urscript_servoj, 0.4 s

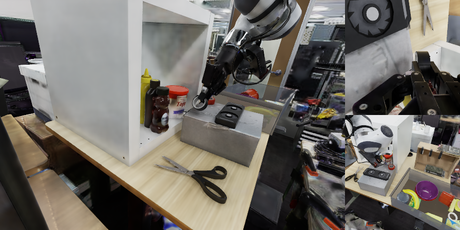R joints -14 -6 17 -145 58 139 -30, 485 110 161, 20 54 -82, 14 81 57, 18. Camera 310 588 313, 46 -79 -40, -84 -54 10
servoj([-0.2440, -0.1066, 0.2927, -2.5382, 1.0082, 2.4263, -0.5260])
rq_move(204)

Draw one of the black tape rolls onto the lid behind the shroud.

servoj([-0.2313, -0.0294, 0.3046, -2.5004, 1.0691, 2.4902, -0.5665])
rq_move(255)
